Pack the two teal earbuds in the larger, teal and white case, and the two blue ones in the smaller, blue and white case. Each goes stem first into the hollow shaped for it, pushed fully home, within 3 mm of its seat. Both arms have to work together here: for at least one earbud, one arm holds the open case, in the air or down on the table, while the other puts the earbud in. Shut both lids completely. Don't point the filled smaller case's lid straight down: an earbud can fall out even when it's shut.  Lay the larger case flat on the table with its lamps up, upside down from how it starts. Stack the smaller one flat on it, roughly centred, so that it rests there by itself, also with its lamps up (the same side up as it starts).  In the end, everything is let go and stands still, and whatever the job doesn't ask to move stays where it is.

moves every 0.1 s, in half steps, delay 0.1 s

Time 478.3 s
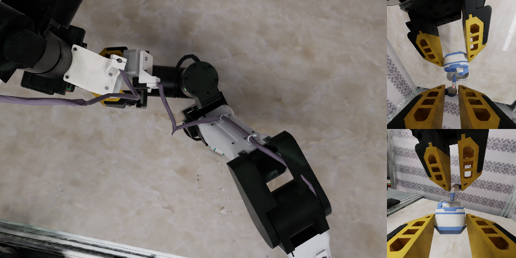C576 R456652310401483501504482598044 L451642311496596528472525407016

hold
L504506501
L506510502500504500500
L507514503
L507512503
L506512502
L506514502
L505512504
L506512502
L504512501
L502514501
L501510503
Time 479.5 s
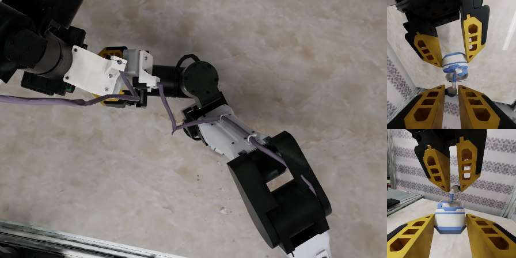C576 R456652310401483501504482598044 L451643311496596527471525408016

L503506503
L503502503
L501502503
hold
hold
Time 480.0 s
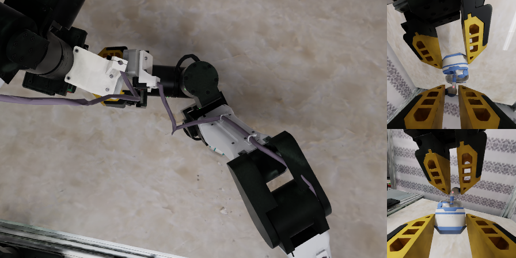C576 R456652310401483501504482598044 L451643312496596527471525408016

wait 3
L502504501499504491500
L501504503501506481500
L505500504502510473500
L503486508506510468500
L507482505506508474500
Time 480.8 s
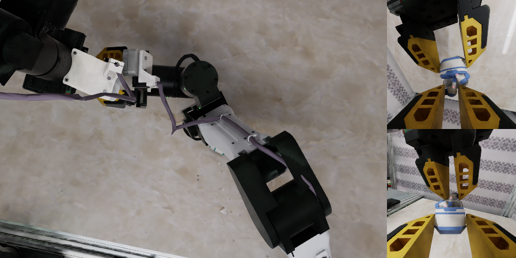C576 R456652311401483501504483598044 L451646311504597525470525408016

L509482506507506483500
L507484503506504490500
L506484502505502493500
L502484501506500496500
L501482503506500496500
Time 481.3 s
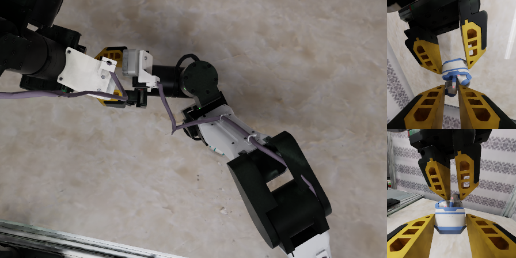C576 R456652310401483501504482598044 L452646312512596525470528409016

L499482502506500496500
L499488502
L499494502
hold
hold
